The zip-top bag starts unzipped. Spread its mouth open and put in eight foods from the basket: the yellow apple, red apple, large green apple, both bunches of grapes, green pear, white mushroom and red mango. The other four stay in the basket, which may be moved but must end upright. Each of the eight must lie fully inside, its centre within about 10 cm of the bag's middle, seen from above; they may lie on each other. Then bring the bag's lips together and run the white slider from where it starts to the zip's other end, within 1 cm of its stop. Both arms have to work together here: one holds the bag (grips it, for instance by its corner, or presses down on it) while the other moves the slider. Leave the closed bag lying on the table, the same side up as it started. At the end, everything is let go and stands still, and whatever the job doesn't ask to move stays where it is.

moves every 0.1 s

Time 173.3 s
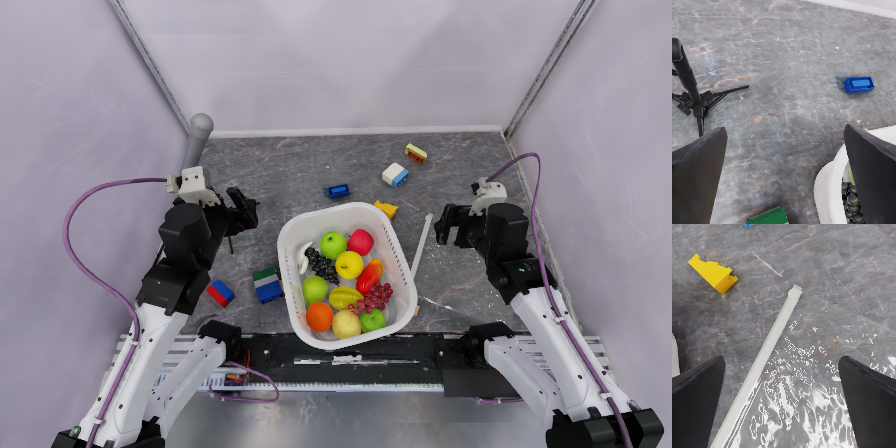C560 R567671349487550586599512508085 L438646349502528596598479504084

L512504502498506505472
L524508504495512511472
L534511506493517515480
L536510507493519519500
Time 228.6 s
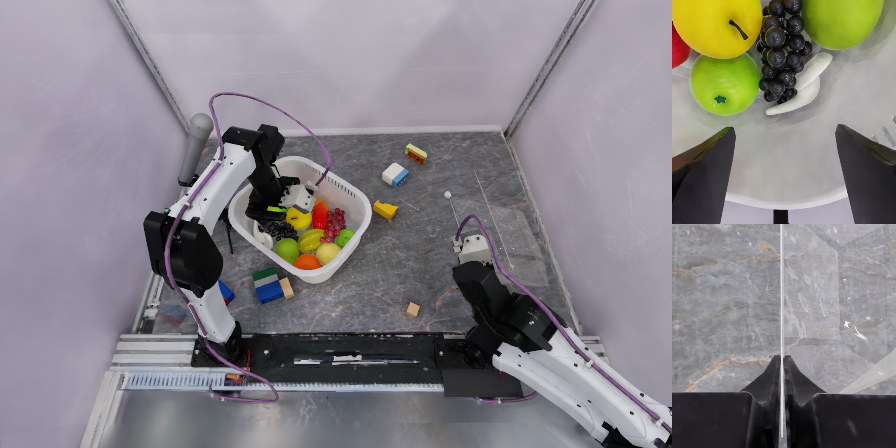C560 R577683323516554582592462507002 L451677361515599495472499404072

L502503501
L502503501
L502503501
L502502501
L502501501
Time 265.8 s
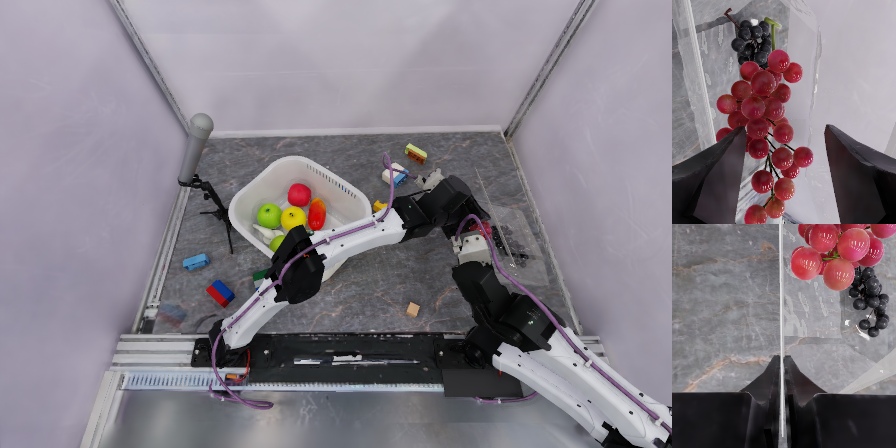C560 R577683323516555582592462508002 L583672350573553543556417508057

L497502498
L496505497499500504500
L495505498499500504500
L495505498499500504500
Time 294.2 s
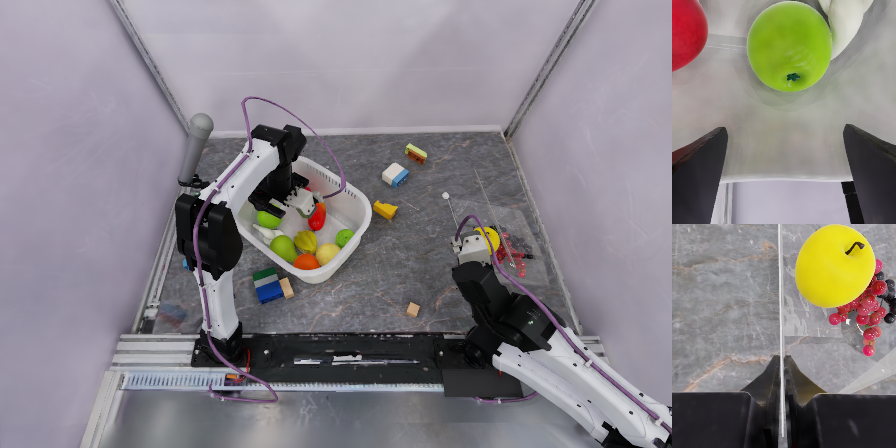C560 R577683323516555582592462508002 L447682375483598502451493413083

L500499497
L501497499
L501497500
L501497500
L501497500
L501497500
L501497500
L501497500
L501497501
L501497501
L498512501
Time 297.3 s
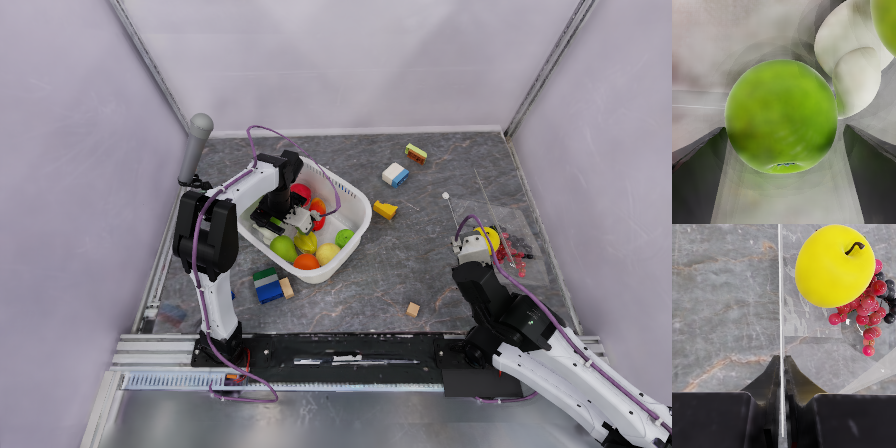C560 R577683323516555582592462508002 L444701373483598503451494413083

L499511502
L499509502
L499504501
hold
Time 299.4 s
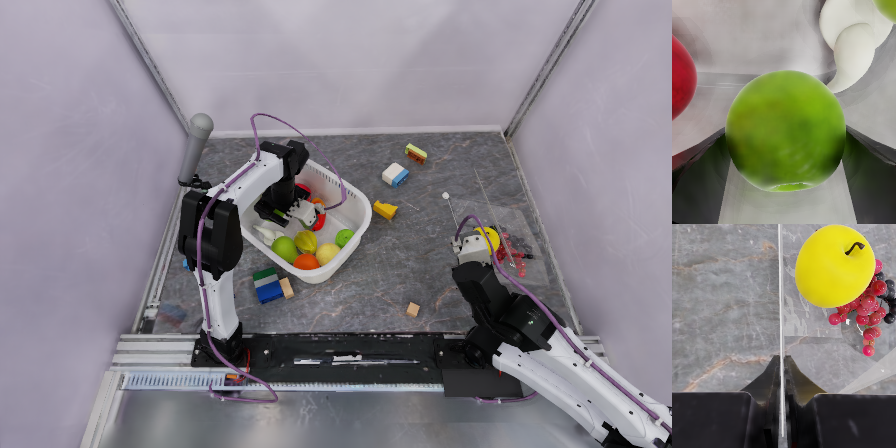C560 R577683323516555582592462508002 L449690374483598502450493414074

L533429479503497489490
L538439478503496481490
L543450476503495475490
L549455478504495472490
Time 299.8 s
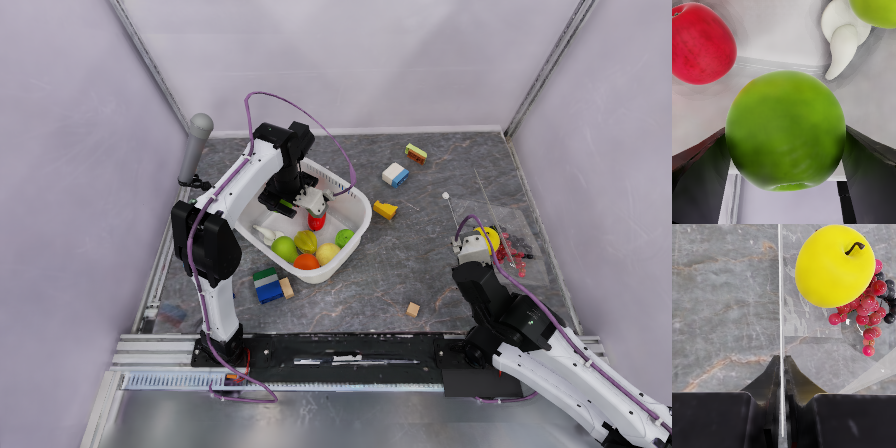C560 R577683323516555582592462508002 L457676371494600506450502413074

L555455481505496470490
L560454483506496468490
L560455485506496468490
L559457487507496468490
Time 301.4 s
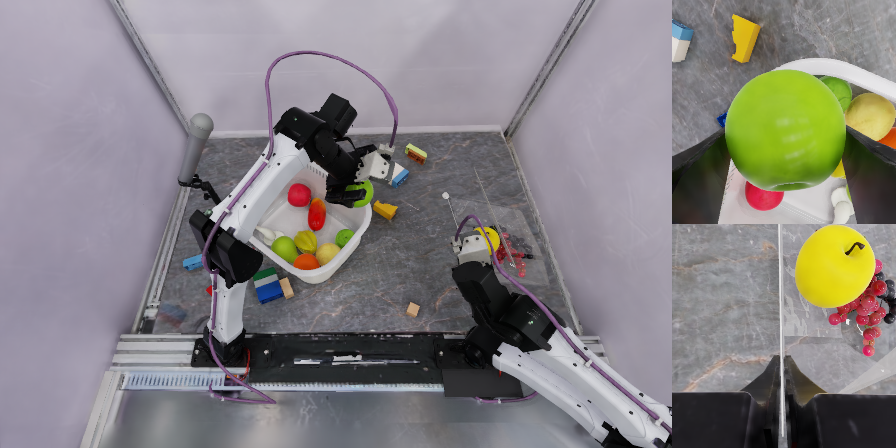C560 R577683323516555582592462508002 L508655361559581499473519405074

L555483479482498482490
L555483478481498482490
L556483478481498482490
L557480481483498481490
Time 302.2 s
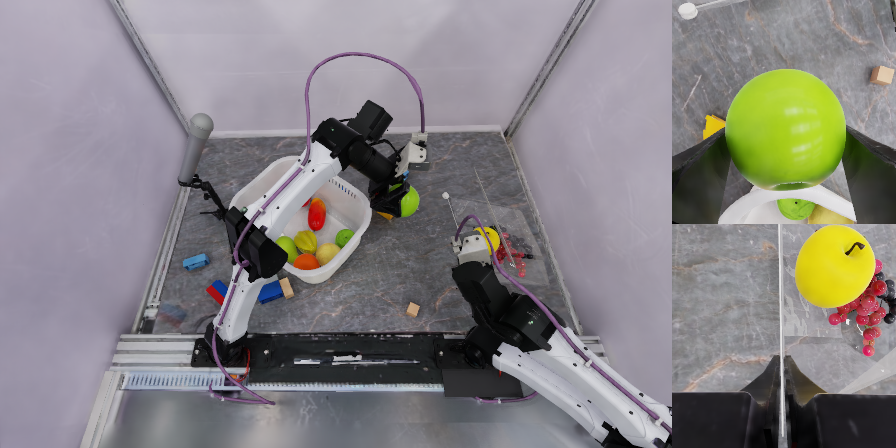C560 R577683323516555582592462508002 L536655354577561482483493402074

L558495485490498477490
L557497485492497476490
L548478488497498476490
L545462491502498474490
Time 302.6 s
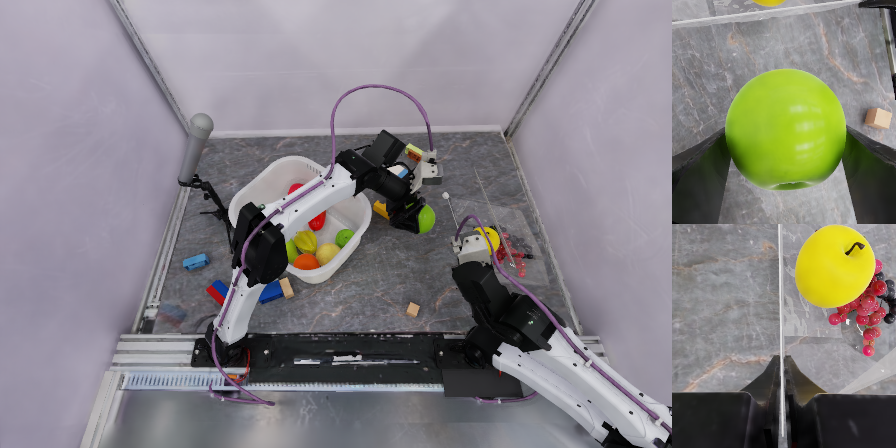C560 R577683323516555582592462508002 L548669350582553480488481402074

L540454493503499474490
L534458491503500476490
L531464489502501479490
L527468488501502482490
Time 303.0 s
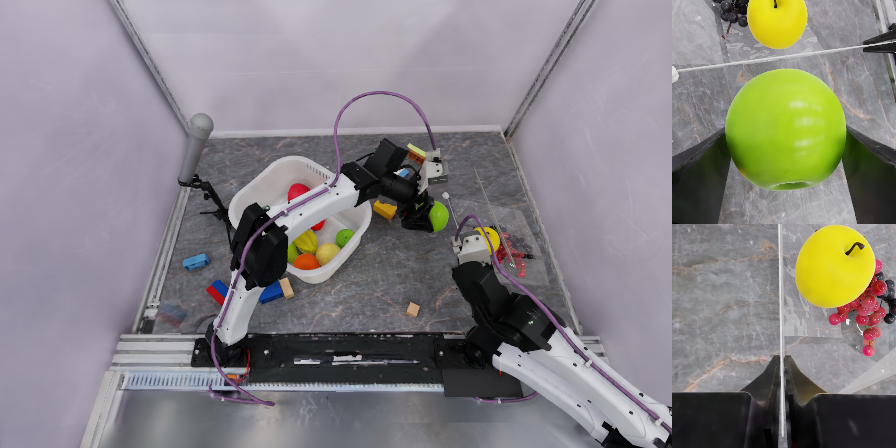C560 R577683323516555582592462508002 L555668351589542483490483402074

L523467488502502484490
L520467489502502485490
L518472489501502486490
L517474488501502487490
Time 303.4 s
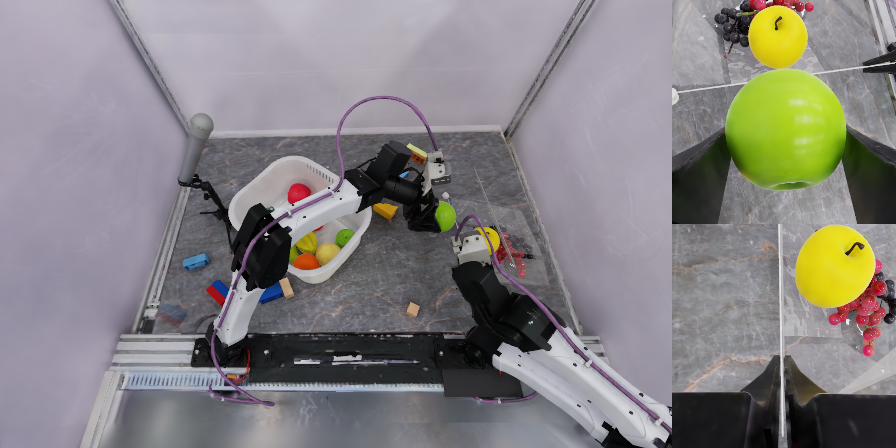C560 R577683323516555582592462508002 L559668350592537485490484402074

L517475488501502488490
L515474488501503489490
L513474489502503490490
L510476491502503491490
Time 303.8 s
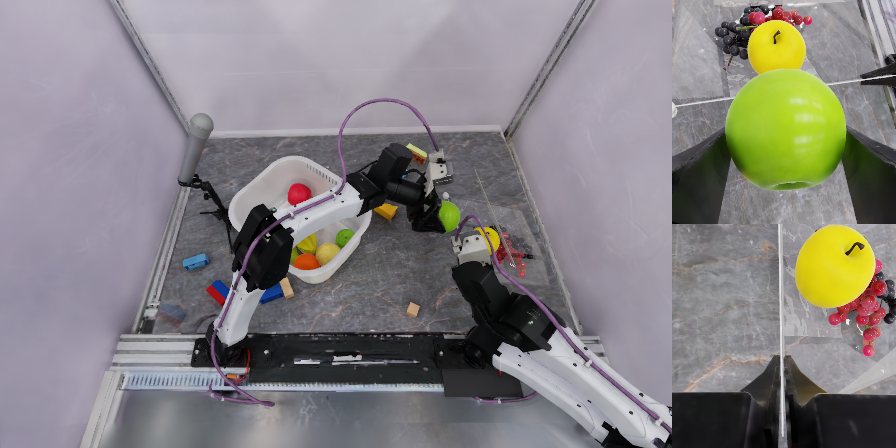C560 R577683323516555582592462508002 L561667350593533485490484402074

L508478491501503493490
L507480490501503493490
L507480490501503494490
L506481490501503494490
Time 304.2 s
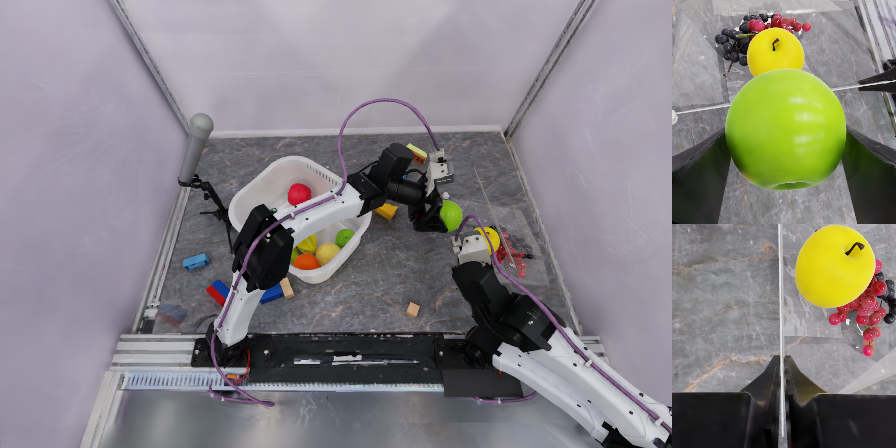C560 R577683323516555582592462508002 L562665349594531484489484402074

L504483492501503495490
L502486496501502496490
L499489499
L498491501
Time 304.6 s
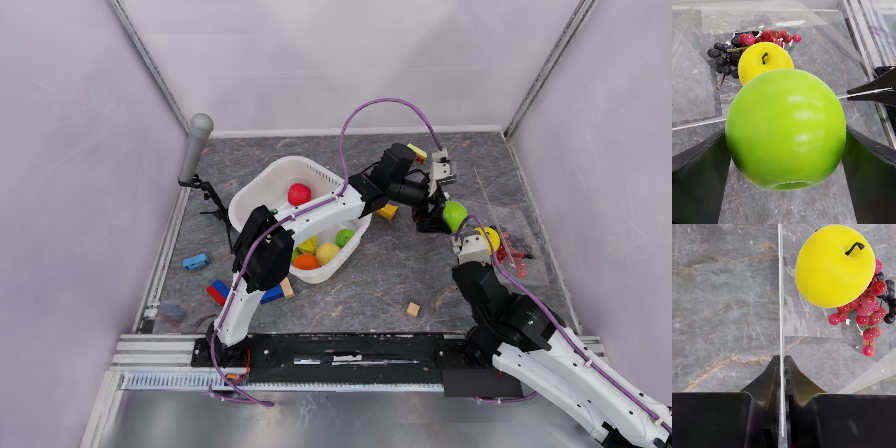C560 R577683323516555582592462508002 L564663347594528482486484402074

L498494501
L498498502
L499502502
L499504502
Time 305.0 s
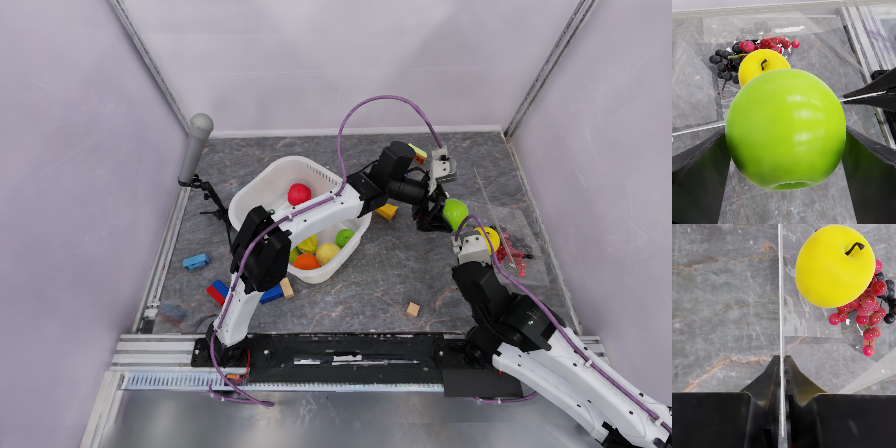C560 R577683323516555582592462508002 L563660347595526482485486402074

L500504501
L500504501
L500505501
L500504501
L500504501
L500504500
L500504501
L509508510502495501490
L519511520504490502490
L528515528506486502490
L536517533507484502490
L539519525505487502490
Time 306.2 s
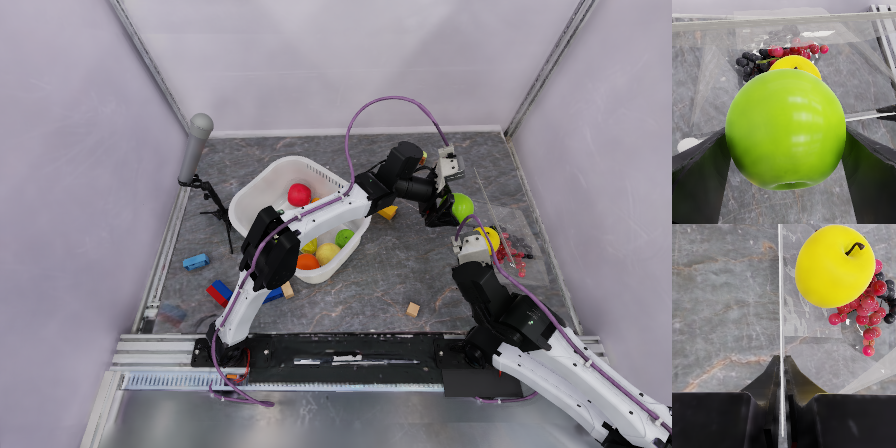C560 R577683323516555582592462508002 L570663353596528493495491401074

L539517517503491501490
L534516511501494501490
L528516507500496501490
L523517505499496501490
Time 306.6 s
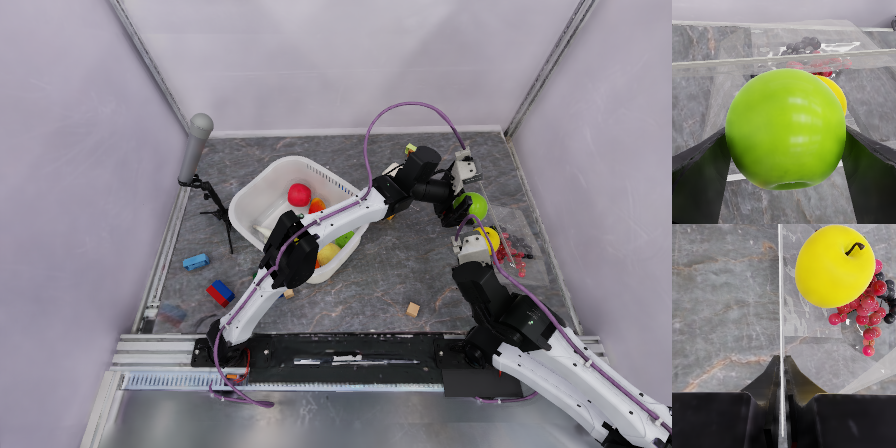C560 R577683323516555582592462508002 L579667356596528498499494400074

L516514504499497501490
L513513503
L512511501
L513510501
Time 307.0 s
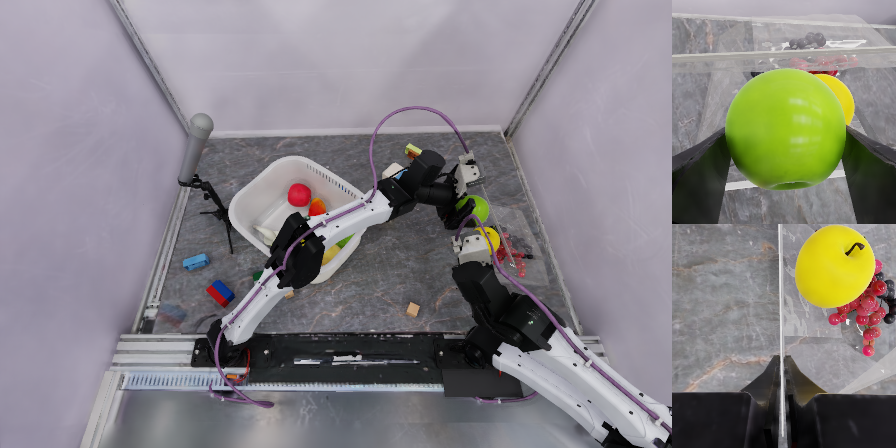C560 R577683323516555582592462507002 L581671356595530498501493400074

L513510501
L513510502
L513510502
L513508502
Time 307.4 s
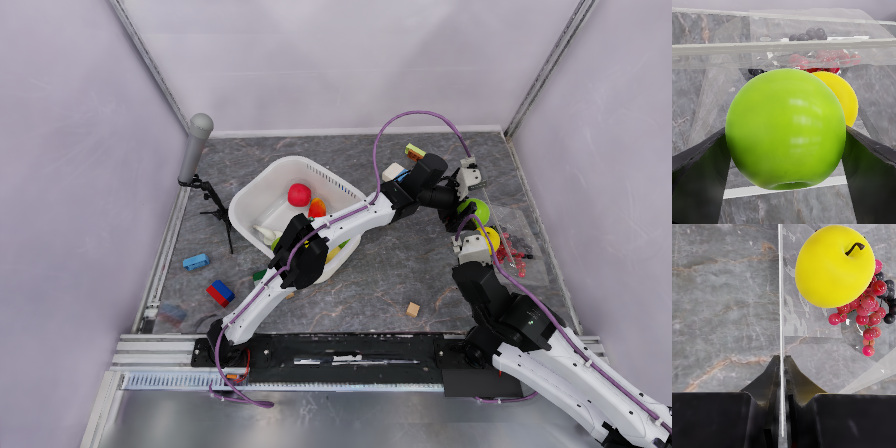C560 R577683323516555582592462507002 L583674356595531498501492400074

L512504502
L510502503
L509499503501498498490
L509498503501498498490
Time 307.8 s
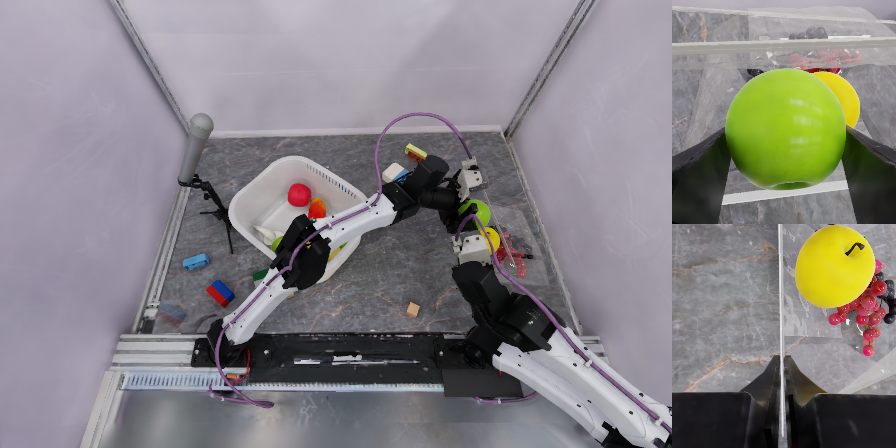C560 R577683323516555582592462507002 L583675356595531498501492400074

L508499503501498498490
L508500503
L507500503
L506498502
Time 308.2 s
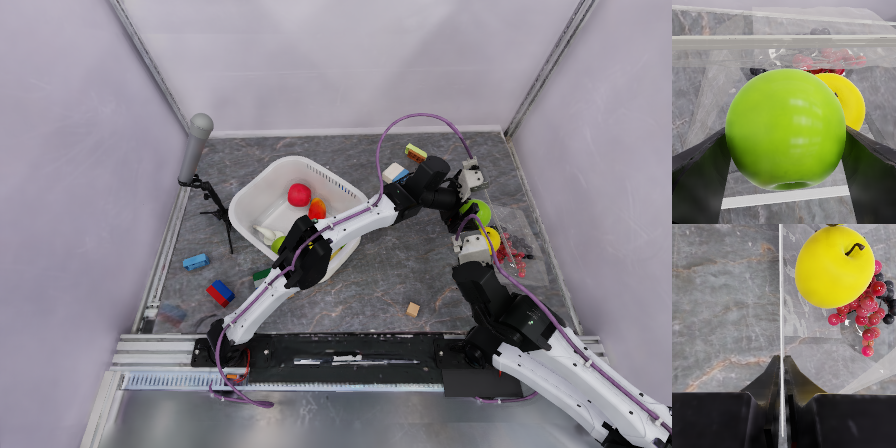C560 R577683323516554582592462507002 L584676356595531499502492400074

L504496500
L503495499
L502495499
L502495499
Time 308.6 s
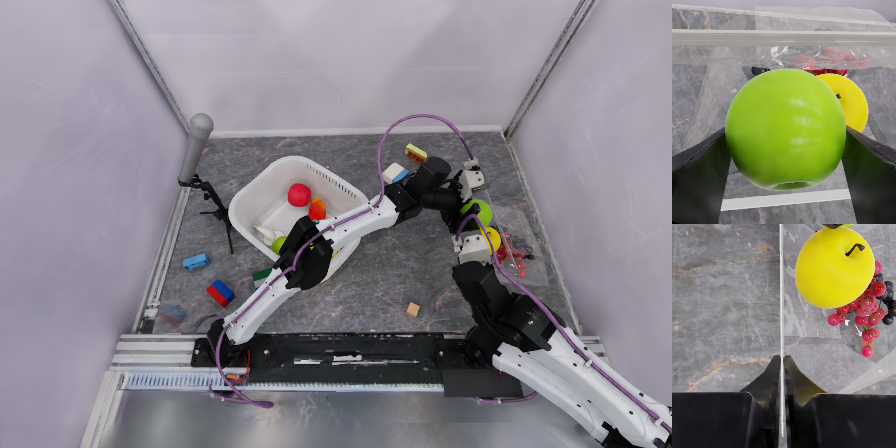C560 R577683323516554582592462507002 L585676357595531500503492400074

L502495500
L501495499
L501495499
L501495500
L501495500
L501495500
L501496500
L501496500
L501496500
L501496500
L501496500
L501496500
L501496500
L501496500
L501496500
L501497500
L501497500
L501497500
L501497500
L501497500
L500497500
L500497500
L500497500
L500498500
L500497500
L500498500501501499514
L500498500501501499510
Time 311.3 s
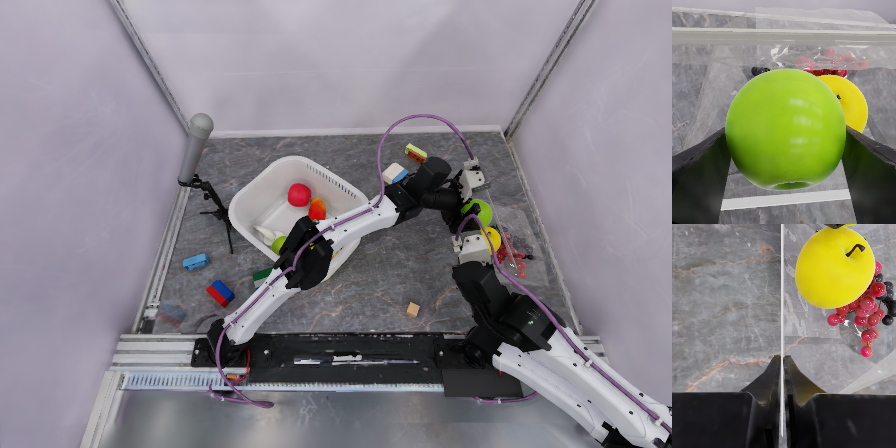C560 R578683323516554582592462507002 L586675356596529500502492400078

L500498500501501499510
L497505502
L491514507497497507500
L489519507496496509500
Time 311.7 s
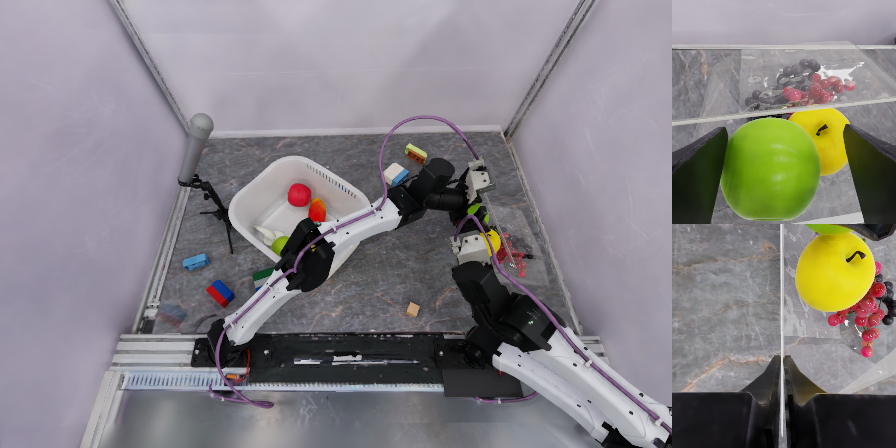C560 R577683323515555582592461509002 L589670353598522497498496400083

L489520507496496509500
L479508506496497509500
L469496506495497509500
L457490506495497508500
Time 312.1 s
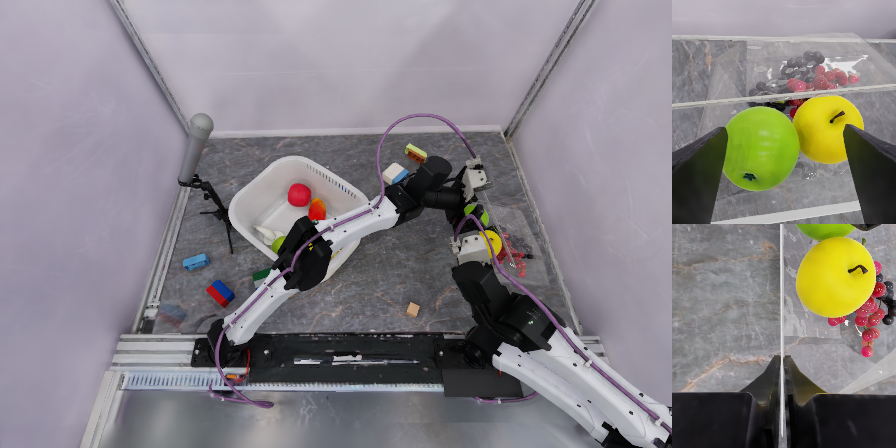C560 R577683323515555582592461509002 L585670356597525499500496400083

L450484502496498506500
L452485496497500505500
L455490490497502505460
L457495488497504505460
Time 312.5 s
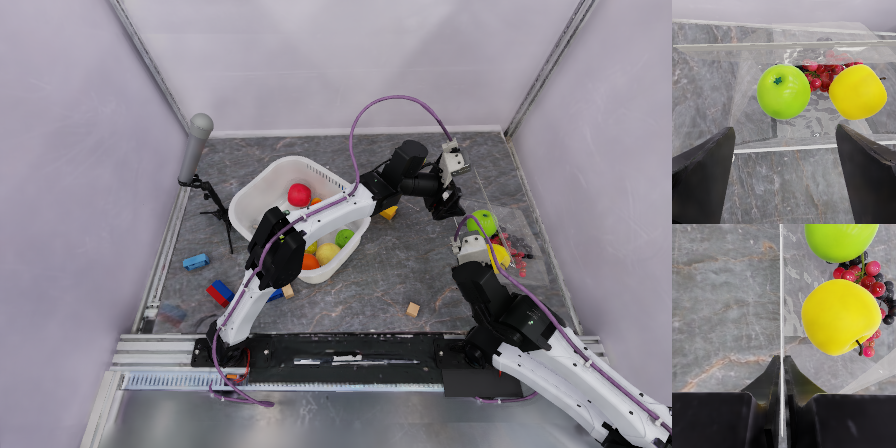C560 R577683323515555582592461509002 L570661359596526504506496400059

L455503487497505506469
L465507487496505506500
L464510488497505510500
L461513488498505515500
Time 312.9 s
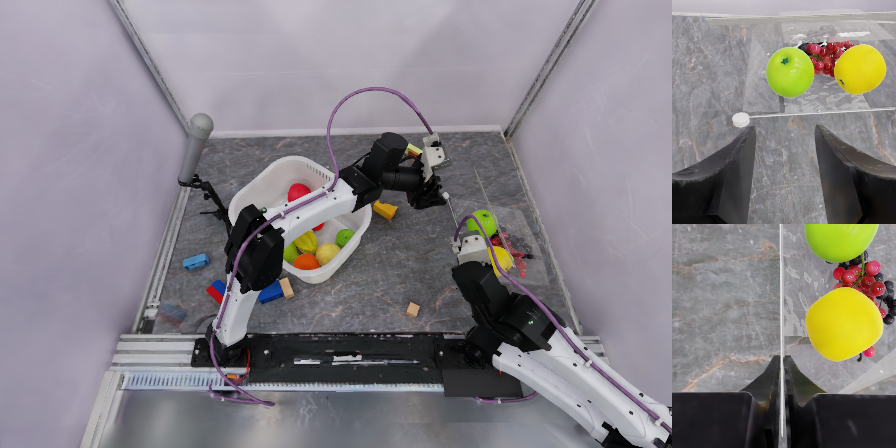C560 R577683323515555582592461509002 L560657360596528506506500400041

L453520485498505520500
L458523485496504519500
L455524485495504520500
L453527485495504521500
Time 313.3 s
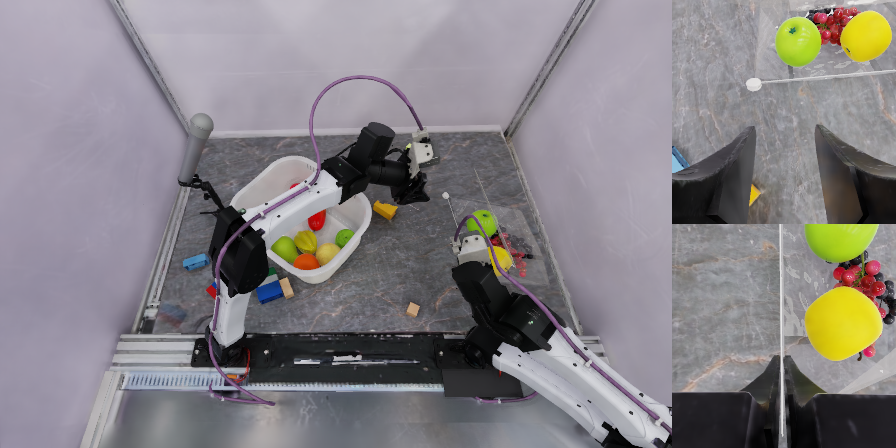C560 R577683323515555582592461509002 L549654361592538507505506400041

L447530485495503524500
L455526486495502520500
L453522486496502520500
L451520485496502521500
